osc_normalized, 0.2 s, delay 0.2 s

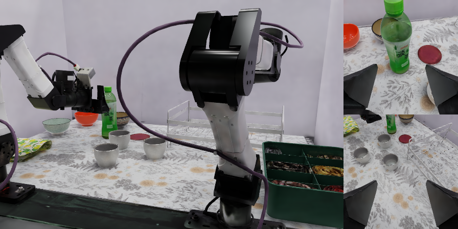R 278 -213 255, 57 81 -16, 82 -57 0, 86. L 433 247 146, 98 -14 -12, -14 -99 -1, 85. Camera -545 -325 374, 94 27 -23, 27 -96 0

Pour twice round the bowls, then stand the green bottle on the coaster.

[0.000, 0.000, 0.000, 0.000, 0.000, 0.000, -1.00, 0.000, 0.000, 0.000, 0.000, 0.000, 0.000, -0.99]
